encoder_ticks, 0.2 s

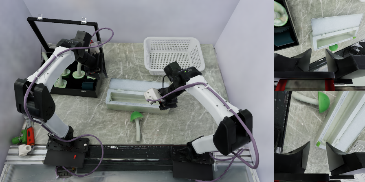R joints 30 81 67 -70 -27 -86, 197 -137 155, -14 45 -88, 89 44 8, 49. L joints -12 91 82 -59 21 -17, 310 171 190, 26 -41 -87, -4 -91 42, 44. Camera -191 -28 939, 50 2 -87, 8 -100 2
2390,2968,2810,1255,1736,1069,49,1916,3087,2980,1373,2282,1858,44

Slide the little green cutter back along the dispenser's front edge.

2286,2927,2771,1305,1617,1117,49,1888,3172,3042,1296,2341,1845,44
